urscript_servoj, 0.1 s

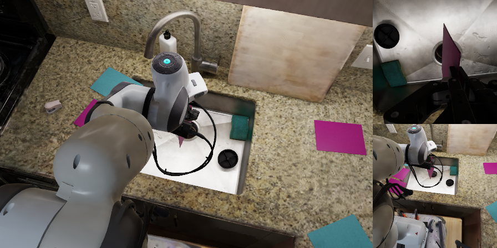R joints -8 -11 -2 -146 -3 143 7, 466 -90 144, 12 -6 -99, 26 97 -3, 2. Camera -3 -165 1023, 46 5 -89, 12 -99 0
servoj([-0.1416, -0.1923, -0.0427, -2.5471, -0.0505, 2.4964, 0.1301])
rq_move(249)

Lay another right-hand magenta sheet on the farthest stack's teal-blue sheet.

servoj([-0.0573, -0.2154, -0.1075, -2.5103, 0.2907, 2.4434, -0.0553])
rq_move(255)
